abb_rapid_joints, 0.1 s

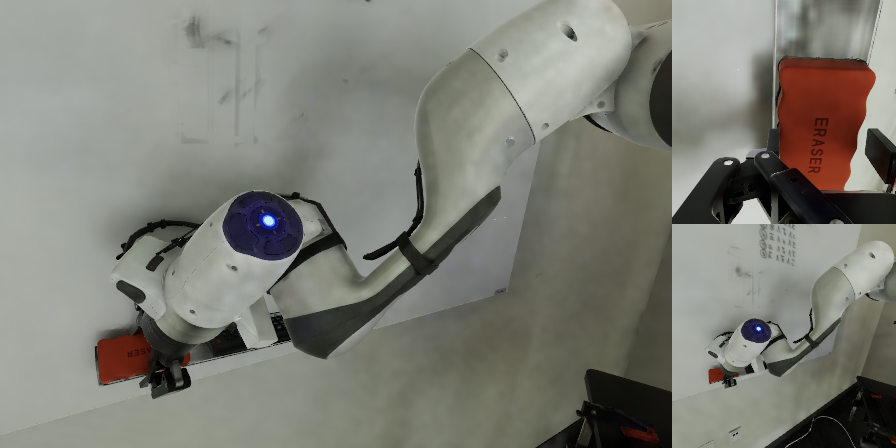R joints 21 53 -6 -80 -63 159 11, 811 222 232, 66 -20 -73, -63 39 -67, 65. Camera 401 586 590, 36 -89 -28, -91 -40 9
MoveAbsJ [21.3,53.2,-5.9,-80.3,-63.1,158.9,11.0], vmax, fine, tool0;
g_MoveTo 65.4;

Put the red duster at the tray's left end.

MoveAbsJ [28.2,49.4,-14.3,-85.1,-72.4,160.3,24.5], vmax, fine, tool0;
g_MoveTo 66.2;
